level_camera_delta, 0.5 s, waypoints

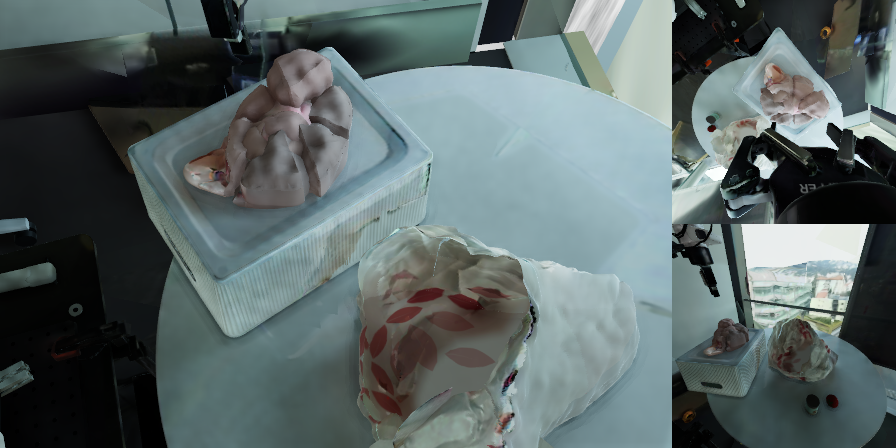R -92 508 554, 12 99 -3, 20 0 98, 88. Camera 890, 0 86 50, 100 0 0

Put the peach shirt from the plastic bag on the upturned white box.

R502500502501499502501
